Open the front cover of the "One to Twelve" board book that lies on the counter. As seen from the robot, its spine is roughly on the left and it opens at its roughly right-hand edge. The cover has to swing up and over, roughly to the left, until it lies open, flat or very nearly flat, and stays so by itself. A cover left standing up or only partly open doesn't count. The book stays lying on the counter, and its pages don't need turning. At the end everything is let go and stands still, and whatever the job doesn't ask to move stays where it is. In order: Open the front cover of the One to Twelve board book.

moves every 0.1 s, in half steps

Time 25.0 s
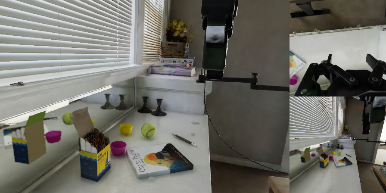C513 R527507306495598479464479409088e649426324

R496512526502506500460
R493522551502512500460
R489534577504516498460
R484542593506520498460
R484540591508520497460
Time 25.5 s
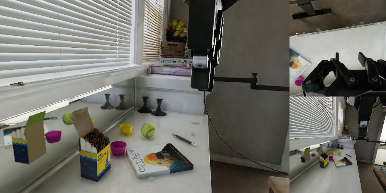C513 R526511316495598480457480412049e648426324

R484542589508520499460
R484542587508520499460
R485538583508520499466
R486540585508520499476
R486542589508520499486
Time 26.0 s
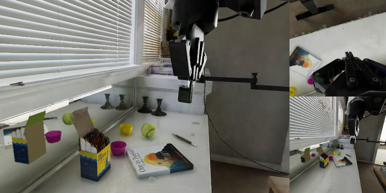C513 R524518329494598484449483416004e644425325

R486542585508520497500
R486544587506520498500
R484546587506520498500
R484544585508520499500
R484546587508520497500
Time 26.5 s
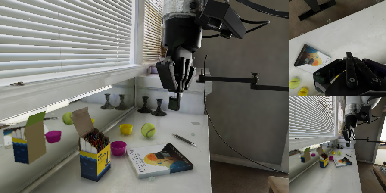C513 R521527346493599488438486423000e637425328

R484546589508520497500
R486546585508520497500
R484546587508520497500
R482546589508520497500
R480544588508520497500
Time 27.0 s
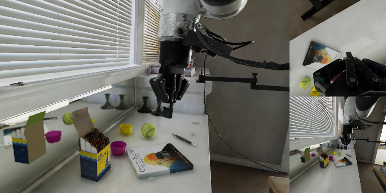C513 R520536360493599492429490430000e630426331

R476546590506520498500
R474546592506520498500
R474546592506520498500
R474548594508520497500
R474550594508520497500
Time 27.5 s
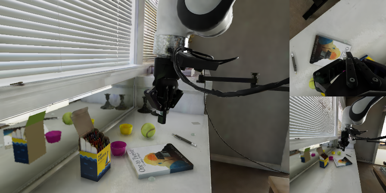C513 R518545375494600495422492438000e621428336

R474550592508520497500
R474552592508520497500
R474554594508520497500
R474554594508520497500
R474554594508518497500
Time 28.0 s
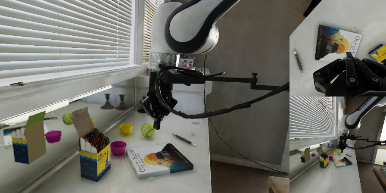C513 R516556390495600499415495448000e611432342

R472556594506518498500
R472556596506520498500
R477540572506514498500
R477542574506514498500
R477540572506514500500
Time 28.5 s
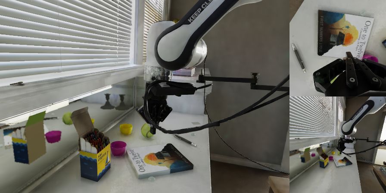C513 R514564402496600501411497455000e602436348

R477540574506516500500
R481538571506514500500
R482534563506512498500
R481528553506510498500
R481522545506508500500
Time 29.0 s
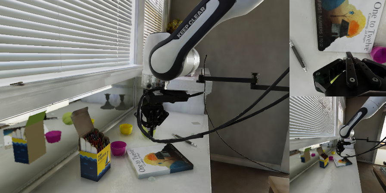C513 R513572411497600504408499462000e596442353

R483516539504508500500
R486514537504506500500
R488510535504506500500
R488510533504506500500
R488510533504506500500
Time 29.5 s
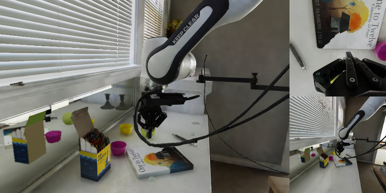C513 R512575415498600505406499465000e593444355

R490508529504506500500
R490504525
R491502521
R491498519
R493498516
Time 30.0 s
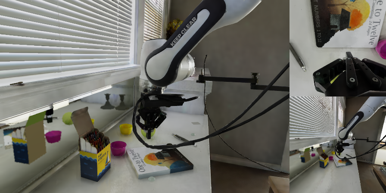C513 R511576417498600505406500466000e592446355

R493498516
R495498514
R497500510
R498500504
hold
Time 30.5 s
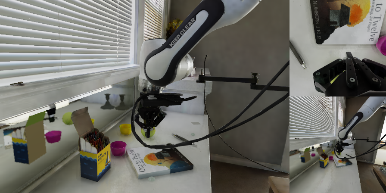C513 R510576419498600507406500467000e591446356

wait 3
R502518500
R502532502
R502542502
R502540502
R502536500
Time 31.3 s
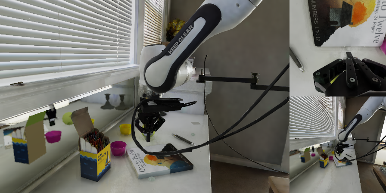C513 R511581419498600507406501467000e590448357

R500528498
R500522496
R500516494
R501512490
R503508484
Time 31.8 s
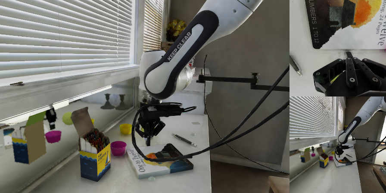C513 R511585419499600507406501467000e588450358

R505506478
R505504480
R505502482
R507500484
R507500486
R507500486
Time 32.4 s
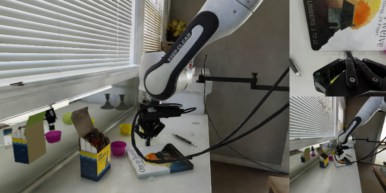C513 R511585418498600507406501467000e588450358

R507500486
R507500486
R505496488
R503496490
R503496492
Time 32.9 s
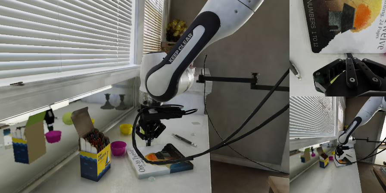C513 R511586417498600507406500467000e588450358

R502496496
R502496498
R502498498
R500498498
hold
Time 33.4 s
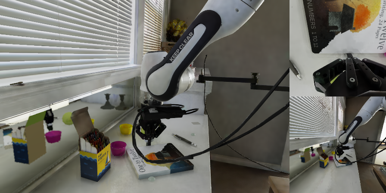C513 R512585417498600507406500467000e589449357

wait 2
R502498496
R504494494
R509486489
R513476487
R517464485
R521452483
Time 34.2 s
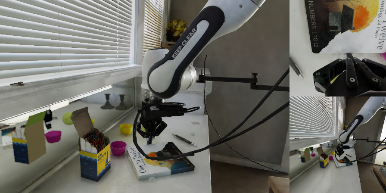C513 R512582415497600507406499467000e591447356

R523440480
R525432476
R526424472
R528420468
R529418460
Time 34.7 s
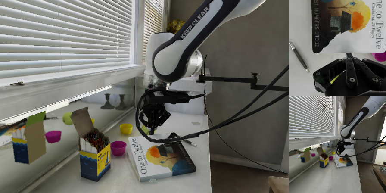C513 R514570411496600506406498467000e598440351

R531418454
R533420448
R534424442
R536432436
R536438434
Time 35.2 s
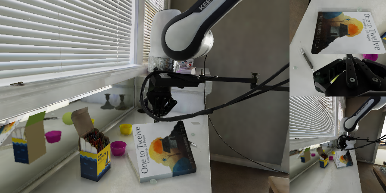C513 R517556399496600505406498467000e608433344

R529456456
R523474478
R516488499
R511496511506502496500
R505498516506502496500
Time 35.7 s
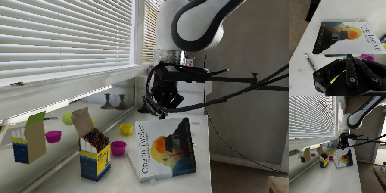C513 R520552393496600505406498467000e615430341

R503498516506500496500
R501498514
R499498512
R497498510
R497498508
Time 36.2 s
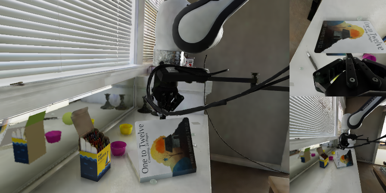C513 R521552394498600507406500467000e615430341

R495498508
R496498506
R496500504
R496504502
R496504500
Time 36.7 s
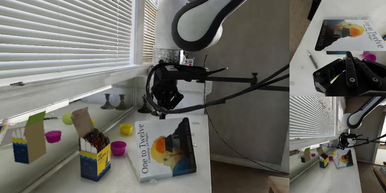C513 R521551395498600507406500467000e615430341

R498506500
R498504500
hold
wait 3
R502490472496500500500
R506480445494500498500
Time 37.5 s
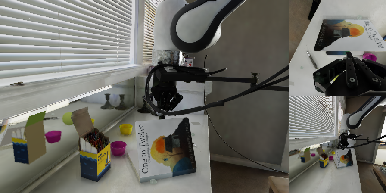C513 R521552394499600507406501467000e614430341

R517476419490500499500
R528474400488502499500
R533476398486504499500
R543490393486504499500
R547502391484504499500
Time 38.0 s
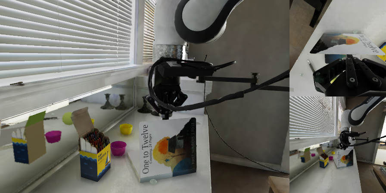C513 R523549381502600501406502466000e618428338

R545510399486504499500
R545522399486504499500
R546530401486504499500
R540532409486506501500
R538542413486506501500
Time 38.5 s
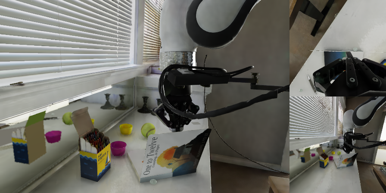C513 R529554365505600493406503465000e621427335

R535552418486506501500
R529550430488506503500
R526560434488504503500
R522570438488504501500
R519566447488502501500
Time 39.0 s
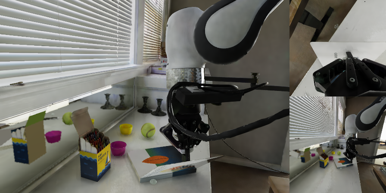C513 R533564354507599486406502467000e620428335

R515576453492502503500
R511582459494502504500
R510578467
R510572473
R507556482
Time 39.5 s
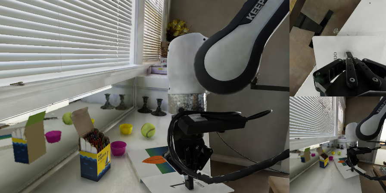C513 R535577349508598484405502467000e612430336

R505542488
R503520492
R502502496
R498472502500500506540
R495448508500500506540
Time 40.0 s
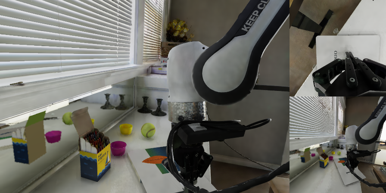C513 R535580349507598484405502467008e610431336

R493412520500500504540
R496382530498500502540
R502402526500502502540
R507432518500502502540
R514468507500502500540
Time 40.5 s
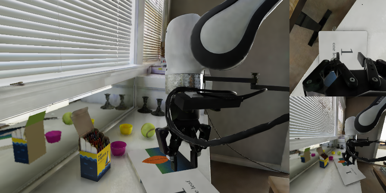C513 R532565352505598483406499467056e618428335

R516490501500502500537
R516500501500502498528
R514500501500502498518
R514500501500502500509
R512498499
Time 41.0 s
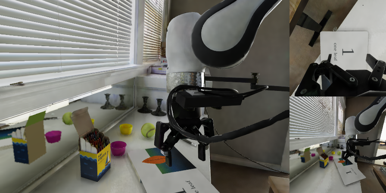C513 R533565353506598483406500467088e619428335

R508498497
R504496498
R500496498
R498496498
hold
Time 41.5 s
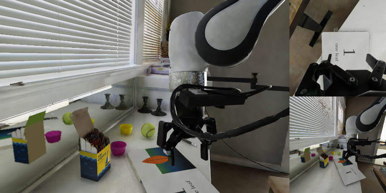C513 R534564353506598483405500467088e620428334

R496502498
R496502498
R496504500
R496504500
R498502500
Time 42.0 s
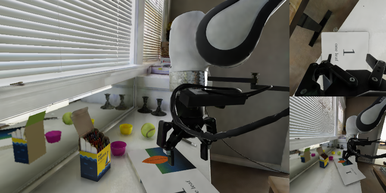C513 R534564352505598483405499467088e621427334

R498502500
hold
hold
hold
hold
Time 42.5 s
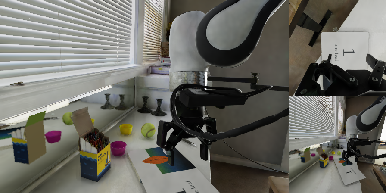C513 R534564352505598483405499467088e621427334

hold
hold
hold
hold
hold
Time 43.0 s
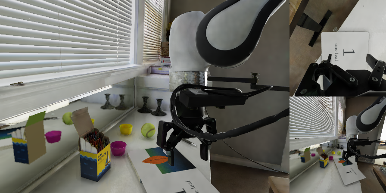C513 R534564352505598483405499467088e621427334

hold
hold
hold
hold
hold
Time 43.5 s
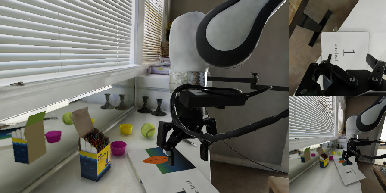C513 R534564352505598483405499467088e620428334

done
